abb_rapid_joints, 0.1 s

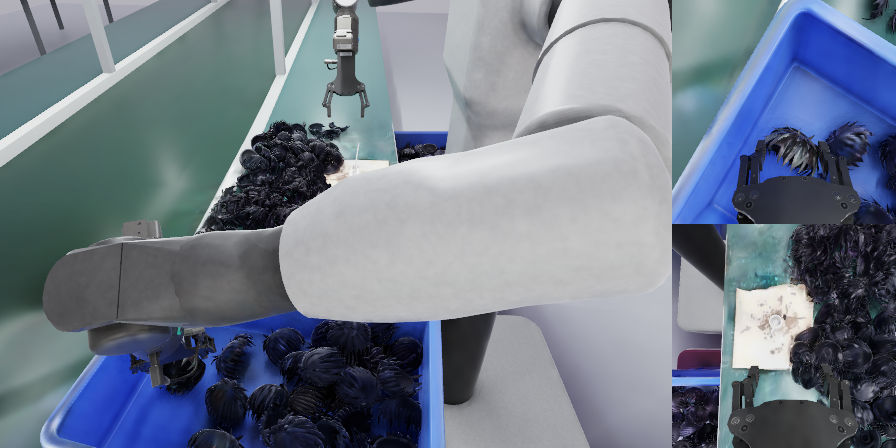R joints -57 80 44 -109 21 2 75, 263 -329 135, -2 50 -87, 100 4 0, 71. L joints -71 65 95 -75 -39 14 -53, 461 325 53, 19 -44 -88, -92 -38 0, 61. Camera 229 689 537, 5 -81 -58, -100 -5 0
T_ROB_R: MoveAbsJ [-56.9,80.0,43.6,-108.9,21.0,2.3,74.6], vmax, fine, tool0;
T_ROB_R: g_MoveTo 71.0;
T_ROB_L: MoveAbsJ [-71.0,64.7,94.7,-75.1,-38.9,14.4,-52.8], vmax, fine, tool0;
T_ROB_L: g_MoveTo 60.7;

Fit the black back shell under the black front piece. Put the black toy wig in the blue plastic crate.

T_ROB_R: g_MoveTo 71.3;
T_ROB_L: MoveAbsJ [-70.5,64.5,94.9,-74.7,-38.9,14.0,-52.4], vmax, fine, tool0;
T_ROB_L: g_MoveTo 54.4;
